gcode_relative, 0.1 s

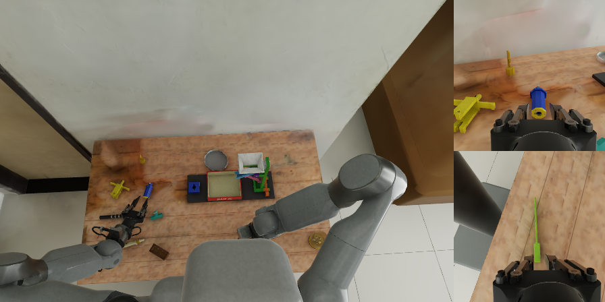R 221 -81 73, -9 25 -96, 94 33 0, 22. L 434 330 43, 87 -24 -43, -26 -97 1, 37. Camera 48 -18 1272, 44 -2 -90, -4 -100 0

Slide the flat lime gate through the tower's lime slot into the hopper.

T1 G91 G1 X0.8 Y0.2 Z-1.6 A0.0 B0.0 C0.0 S22.5
T2 G91 G1 X0.0 Y0.0 Z0.0 A0.0 B0.0 C0.0 S36.5
